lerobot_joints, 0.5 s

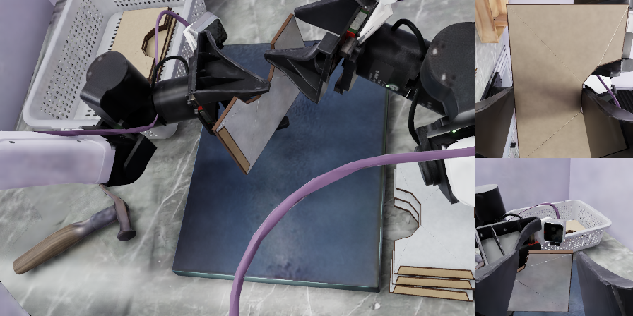R joints 17 92 42 72 -46 17, 361 -58 274, 41 88 26, 91 -42 -2, 60. L joints -25 109 50 63 55 -98, 317 -19 206, 17 -98 5, 6 6 100, 67. Camera -19 -189 717, 43 33 -84, 13 -95 -30
{"right_j1.pos": 16.7, "right_j2.pos": 92.4, "right_j3.pos": 42.5, "right_j4.pos": 71.7, "right_j5.pos": -45.6, "right_j6.pos": 17.1, "right_grip.pos": 70, "left_j1.pos": -25.5, "left_j2.pos": 109.4, "left_j3.pos": 50.2, "left_j4.pos": 63.2, "left_j5.pos": 54.9, "left_j6.pos": -97.7, "left_grip.pos": 78}

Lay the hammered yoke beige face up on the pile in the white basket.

{"right_j1.pos": 12.9, "right_j2.pos": 87.6, "right_j3.pos": 40.9, "right_j4.pos": 65.0, "right_j5.pos": -51.2, "right_j6.pos": 14.9, "right_grip.pos": 72, "left_j1.pos": -24.2, "left_j2.pos": 108.8, "left_j3.pos": 50.5, "left_j4.pos": 61.0, "left_j5.pos": 56.2, "left_j6.pos": -95.8, "left_grip.pos": 31}
